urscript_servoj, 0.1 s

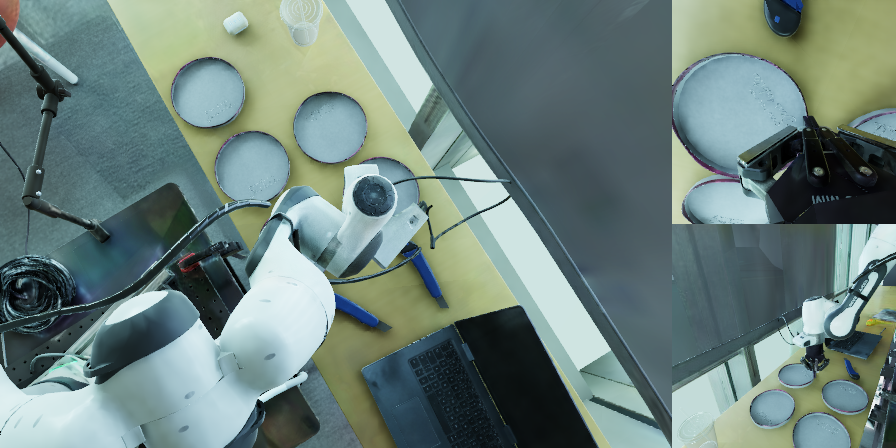R joints -18 58 22 -99 -34 149 -86, 622 54 32, -2 2 -100, -93 -36 1, 3. Camera 500 -61 1185, 7 12 -99, 87 -49 0
servoj([-0.3091, 1.0053, 0.3830, -1.7298, -0.5955, 2.5979, -1.5034])
rq_move(247)

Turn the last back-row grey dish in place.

servoj([-0.2358, 0.9355, 0.3260, -1.8107, -0.5466, 2.6536, -1.2209])
rq_move(255)
